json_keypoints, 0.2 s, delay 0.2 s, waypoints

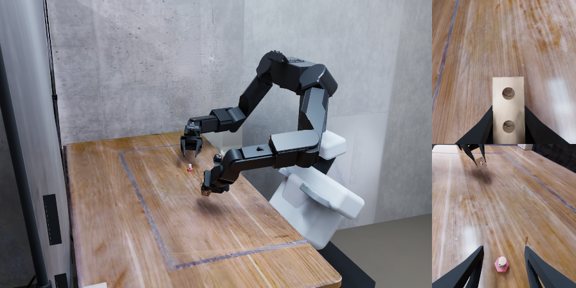R 477 -70 78, 34 85 -40, 94 -35 7, 49. L 509 269 66, 23 -71 -67, -93 3 -36, 29. Camera 978 1694 798, -31 -89 -34, -94 33 0
{"right": {"points": [435.7, -171.5, 126.2, 444.4, -57.6, 75.7, 509.2, -81.5, 80.3]}, "left": {"points": [481.2, 353.2, 146.1, 486.3, 269.3, 57.0, 532.0, 267.8, 74.5]}}

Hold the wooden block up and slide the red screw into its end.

{"right": {"points": [448.3, -177.6, 92.2, 453.0, -62.9, 44.3, 515.1, -83.5, 45.9]}, "left": {"points": [480.9, 353.3, 146.8, 499.5, 268.9, 62.9, 518.2, 268.3, 70.1]}}
